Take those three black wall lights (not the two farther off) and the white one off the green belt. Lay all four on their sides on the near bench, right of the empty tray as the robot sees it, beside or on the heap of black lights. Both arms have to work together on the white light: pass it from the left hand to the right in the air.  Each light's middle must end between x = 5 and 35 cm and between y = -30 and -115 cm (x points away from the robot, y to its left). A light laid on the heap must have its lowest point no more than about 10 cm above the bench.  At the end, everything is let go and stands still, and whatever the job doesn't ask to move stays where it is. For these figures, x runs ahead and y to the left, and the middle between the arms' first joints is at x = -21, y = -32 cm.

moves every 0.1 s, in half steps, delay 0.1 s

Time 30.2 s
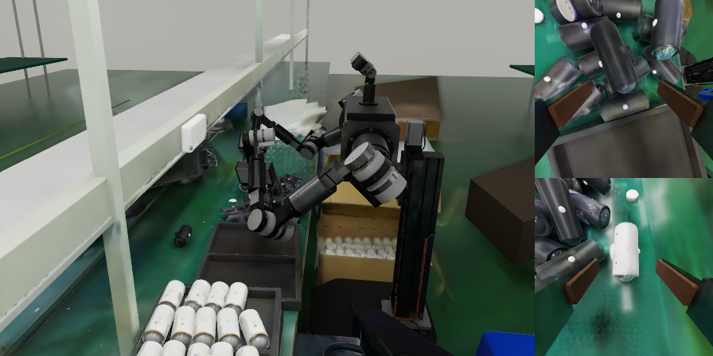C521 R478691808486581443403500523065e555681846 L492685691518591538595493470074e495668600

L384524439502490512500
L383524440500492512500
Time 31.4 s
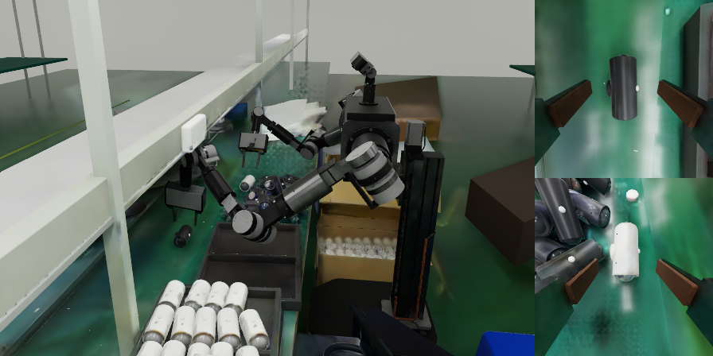C521 R478691808486581443403500523065e555681846 L420695654486593533598518490074e485657575

L495500497
hold
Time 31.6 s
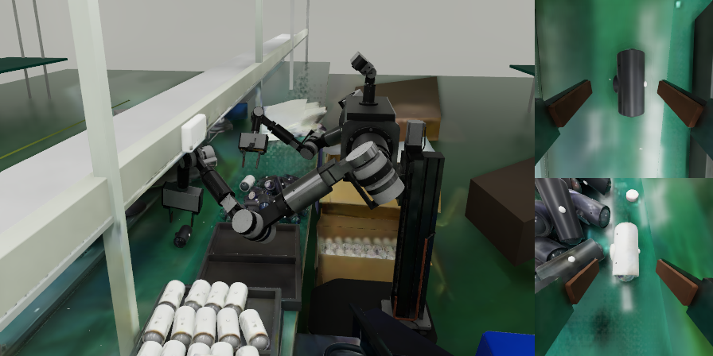C521 R478691808486581443403500523065e555681846 L419695653486593533598518491074e485657575

hold
L502518498
L503538495500496500500
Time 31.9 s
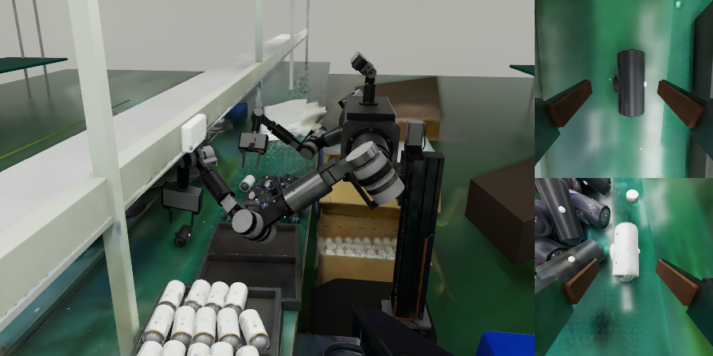C521 R478691808486581443403500523065e555681846 L419696653486593533598518491074e486658575

L502554498
L500562502
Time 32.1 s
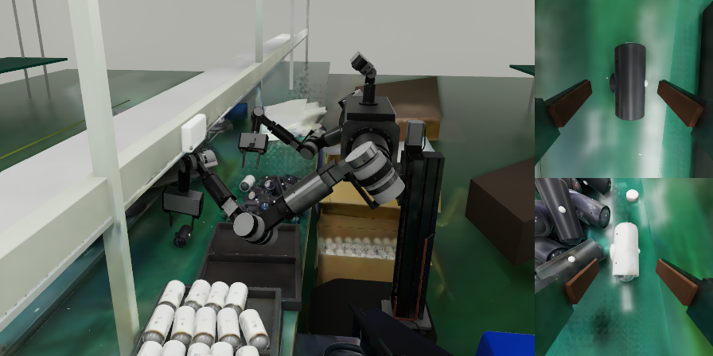C521 R478691808486581443403500523065e555681846 L419702653485593533598518493074e487661574

L501548504
L501534504
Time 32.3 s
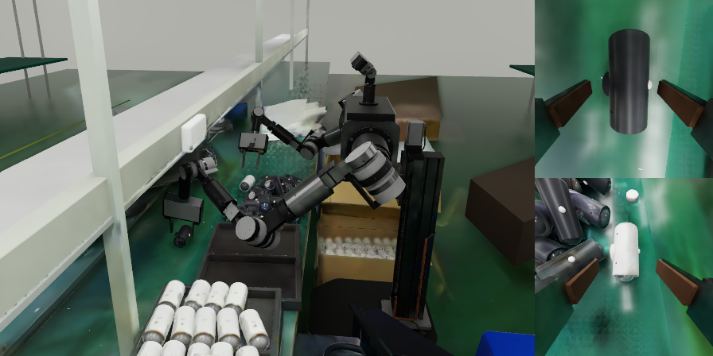C521 R478691808486581443403500523065e555681846 L419707653485593533598518493074e488663574

L500518502500500498463
L500506500500500498463
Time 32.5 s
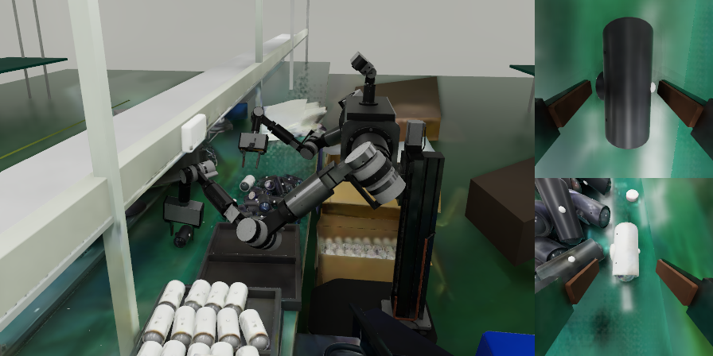C521 R478691808486581443403500523065e555681846 L419710654486593532598518493056e489664575

L500500500500500500482
L500500500500500500482
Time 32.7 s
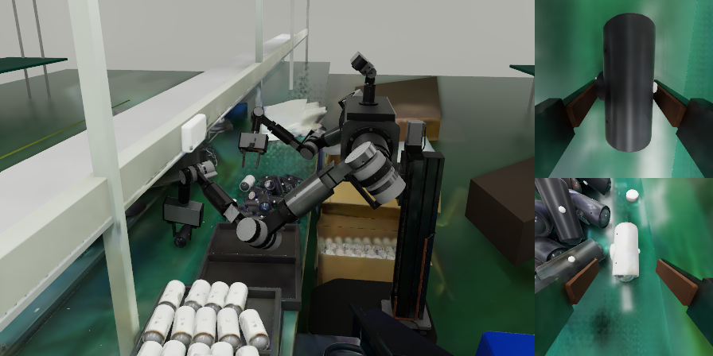C521 R478691808486581443403500523065e555681846 L419710654486594532598517492056e489664575

L500502500500500500482
L500474500
L502448498
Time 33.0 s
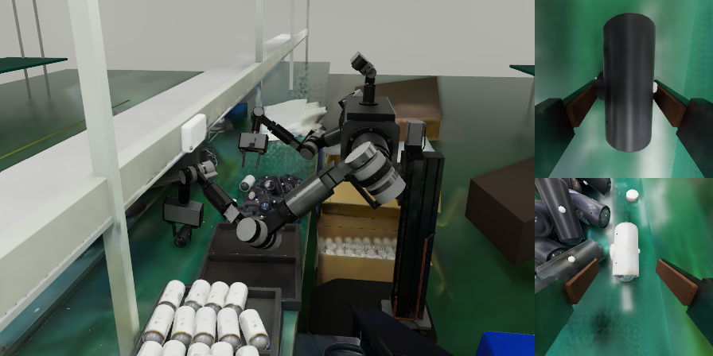C521 R478691808486581443403500523065e555681846 L419708653486594532598517492056e488663575

L499438496
L501440496
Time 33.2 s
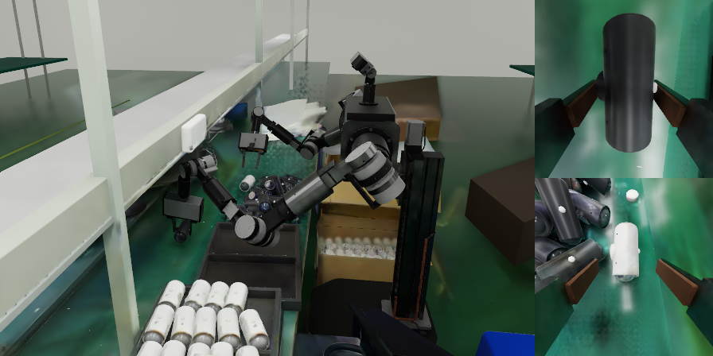C521 R478691808486581443403500523065e555681846 L419701653486594532598517492056e487660575

L500464498
L498492500
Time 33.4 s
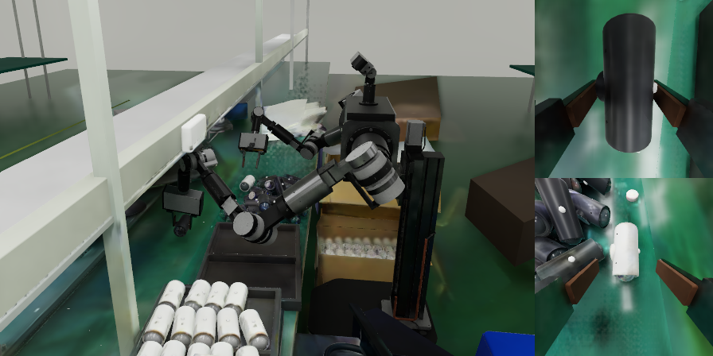C521 R478691808486581443403500523065e555681846 L419697653486594532598518492056e486658575

hold
hold
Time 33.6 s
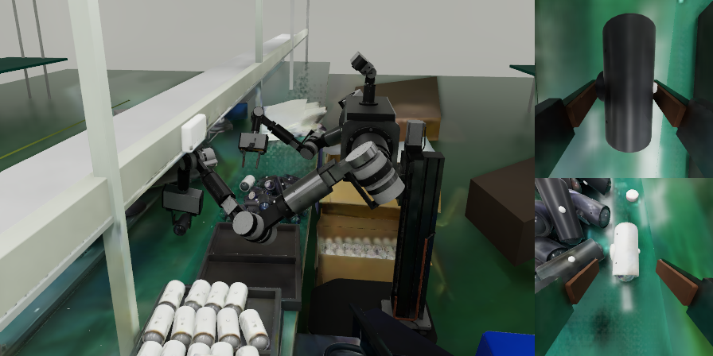C521 R478691808486581443403500523065e555681846 L419697653486594532598518492056e486658575

L514498514500494500490
L528496526500490500490
L550494552502484502490
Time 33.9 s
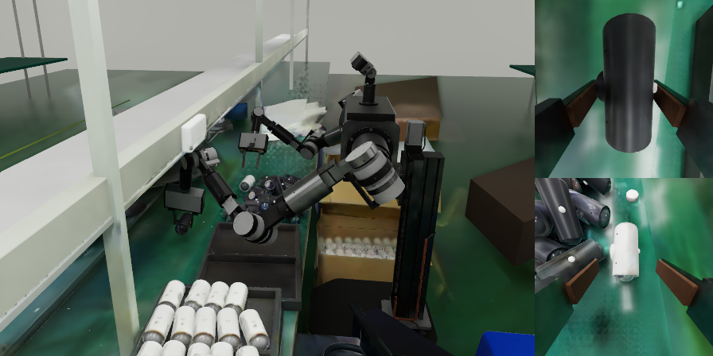C521 R478691808486581443403500523065e555681846 L422696655484594532598518497056e487660576

L569492571502476502490
L578492580502474500490
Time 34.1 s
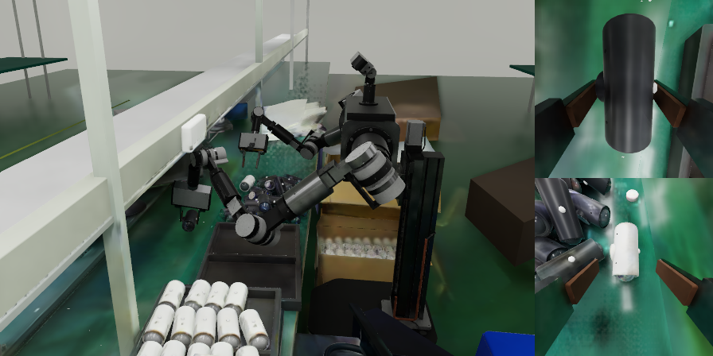C521 R478691808486581443403500523065e555681846 L427696661482593531598518504056e488663579

L583490585504474499490
L585488585504476501490
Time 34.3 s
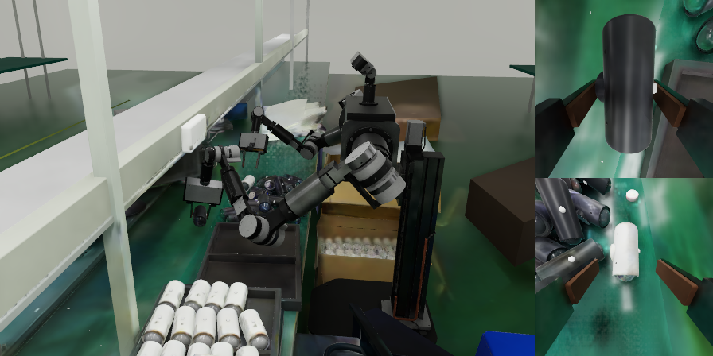C521 R478691808486581443403500523065e555681846 L438694672478593530597518517056e491667587

L585488585502476502490
L583484585502476500490
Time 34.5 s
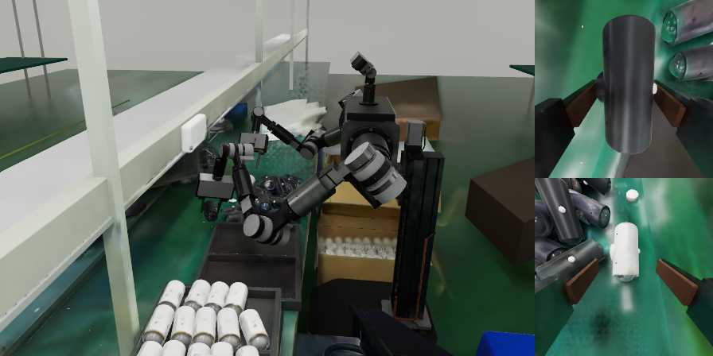C521 R478691808486581443403500523065e555681846 L447693681474593528595519527056e494669596

L582480583502478500490
L578484580502482500490
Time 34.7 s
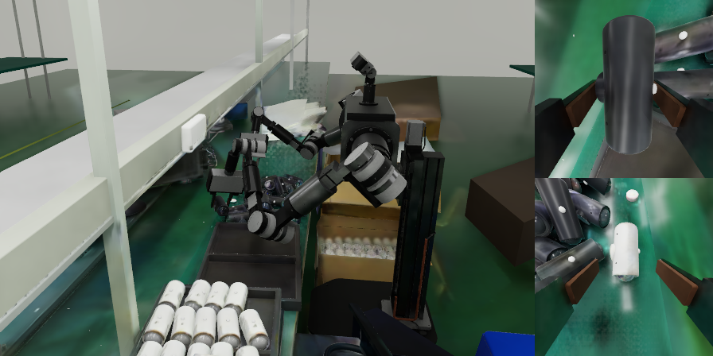C521 R478691808486581443403500523065e555681846 L454691687472592526592518533056e497670602

L571490573502486500490
L549510550502490500490
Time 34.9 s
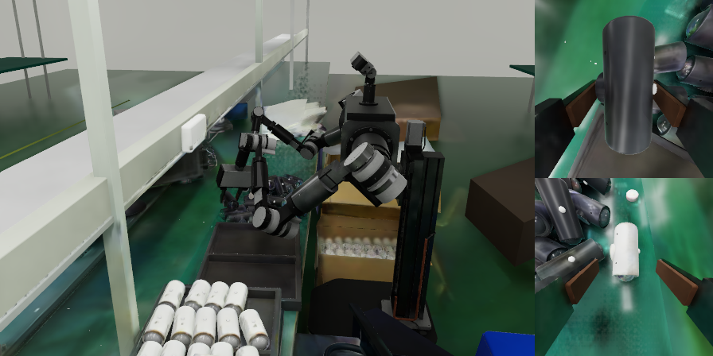C521 R478691808486581443403500523065e555681846 L464690698470592524589518541056e501670612

L528530526
L514534510
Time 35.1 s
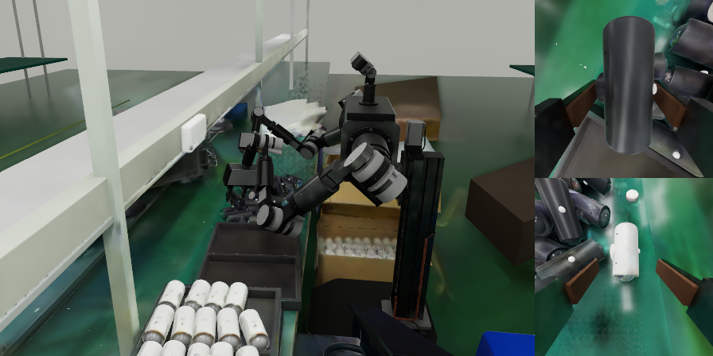C521 R478691808486581443403500523065e555681846 L466692700470592525589518542056e503671615

L502528502
L500516500500498500514
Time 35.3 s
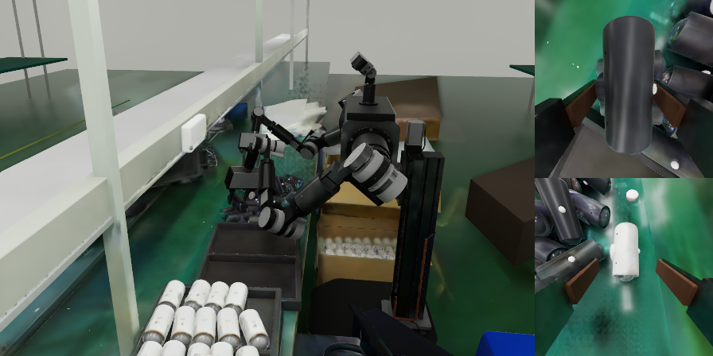C521 R478691808486581443403500523065e555681846 L467696701470592525589518542056e504673614

L500504500500498500511
hold
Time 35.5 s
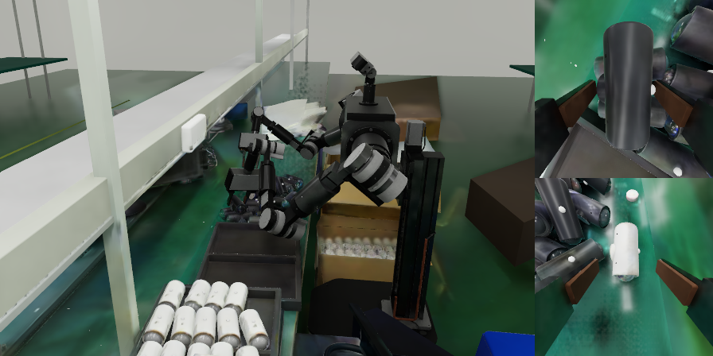C521 R478691808486581443403500523065e555681846 L467696701470592525589518543068e504673614

hold
hold
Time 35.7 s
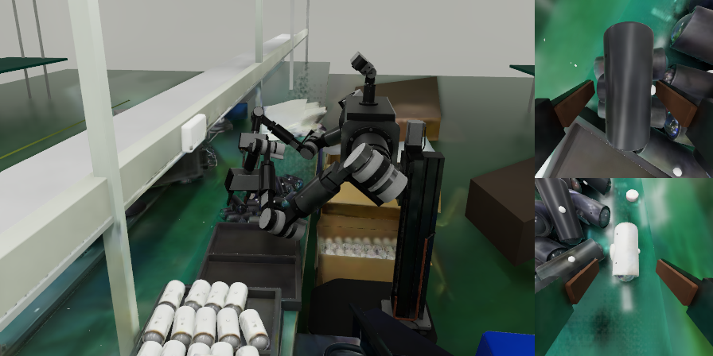C521 R478691808486581443403500523065e555681846 L467696701470592524589518543068e504673614

hold
L504480497
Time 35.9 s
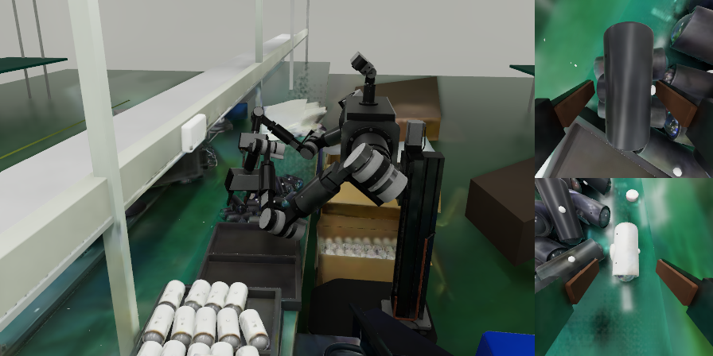C521 R478691808486581443403500523065e555681846 L467696701470592525589518543068e504673614

L505462495
L507438495
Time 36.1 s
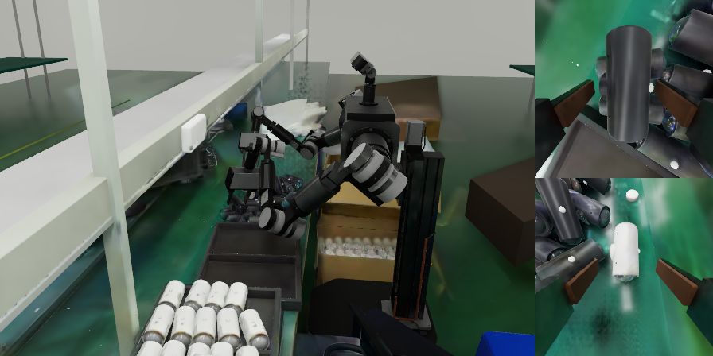C521 R478691808486581443403500523065e555681846 L468692700470592524588518543068e504671615

L511420492
L511432492
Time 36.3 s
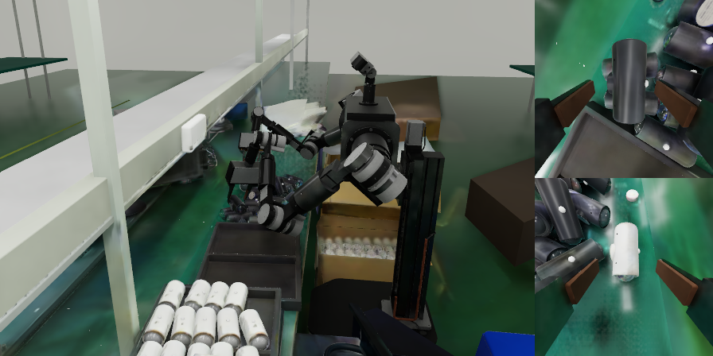C521 R478691808486581443403500523065e555681846 L469684699470592524588518543068e502668617

L507450495e478464501
L504474499e481476497
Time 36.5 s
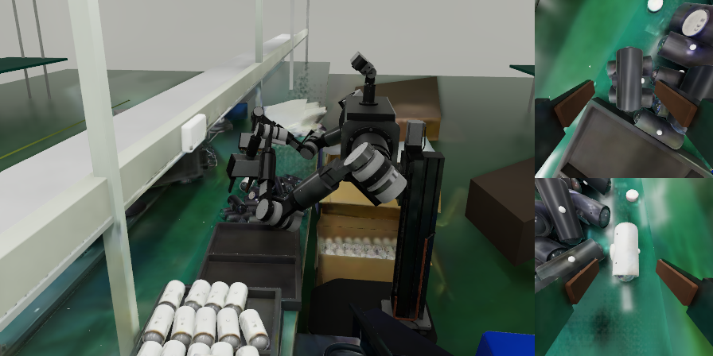C521 R478691808486581443403500523065e555681846 L470679699470592525589517543068e501665618

L498492498
hold
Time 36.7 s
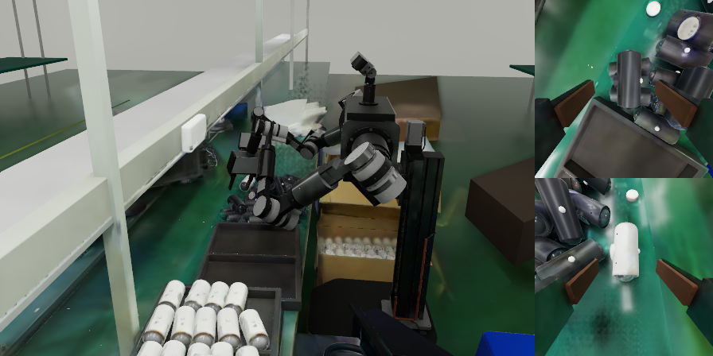C521 R478691808486581443403500523065e555681846 L470678699470592525588517543068e499664618

hold
hold
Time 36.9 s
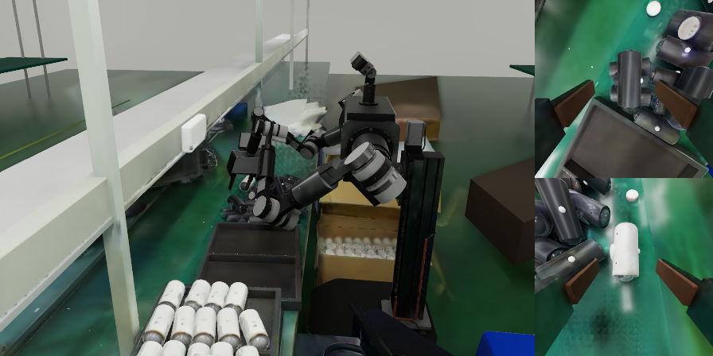C521 R478691808486581443403500523065e555681846 L470678699470592525588518543068e499664618

hold
hold
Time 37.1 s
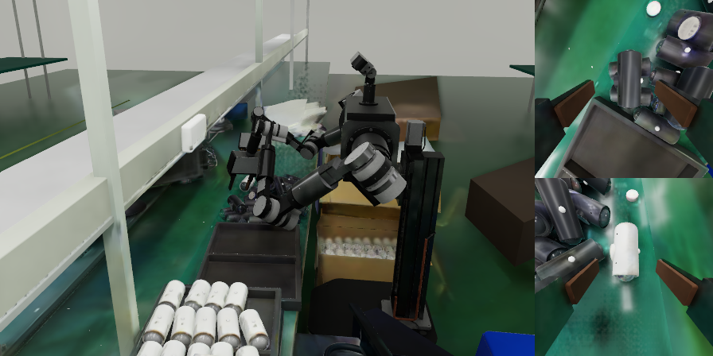C521 R478691808486581443403500523065e555681846 L470678699470592525588518543068e499664618

hold
hold
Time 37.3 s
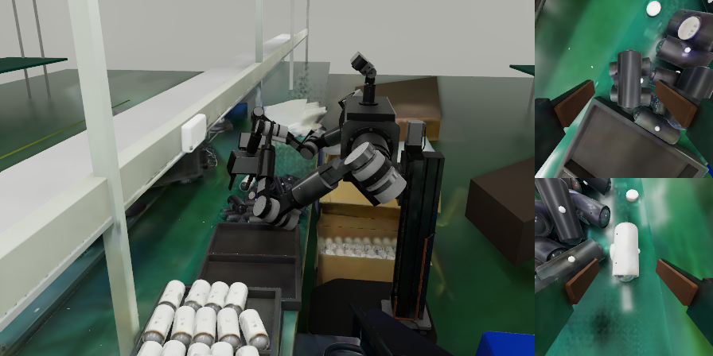C521 R478691808486581443403500523065e555681846 L470678699470592525588518543068e499664618

hold
hold
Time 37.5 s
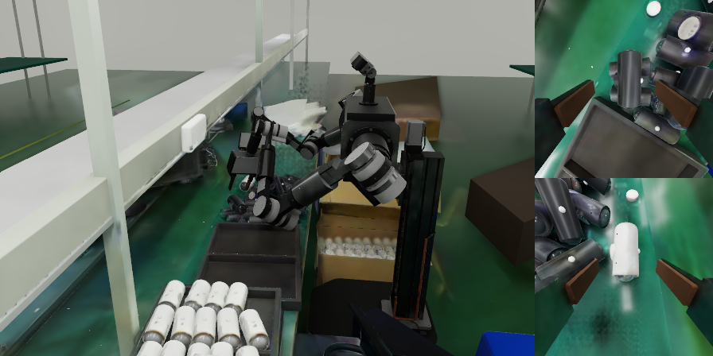C521 R478691808486581443403500523065e555681846 L470678699470592525588518543068e499664618

hold
hold
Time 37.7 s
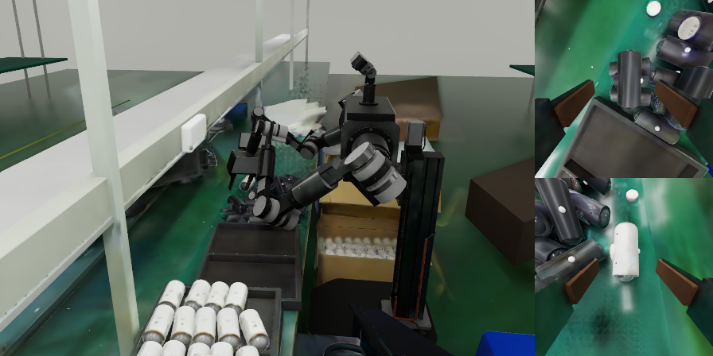C521 R478691808486581443403500523065e555681846 L470678699470592525588518543068e499664618

hold
hold
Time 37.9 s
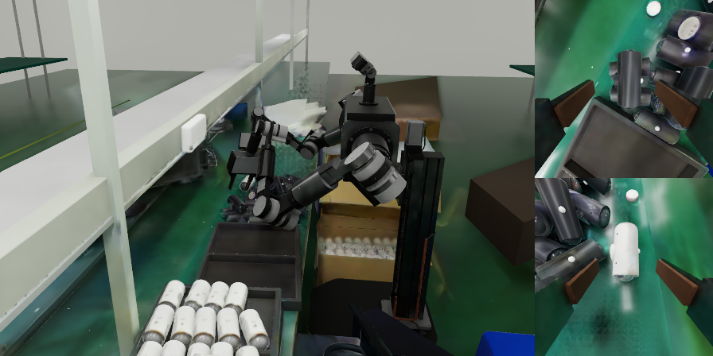C521 R478691808486581443403500523065e555681846 L470678699470592525588518543068e499664618

done
